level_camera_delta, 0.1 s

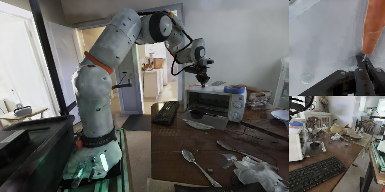R 443 215 902, 22 97 14, -26 -8 96, 5. Camera 431, -2 27 96, 100 9 0

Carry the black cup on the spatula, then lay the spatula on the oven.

R506500501501502498496
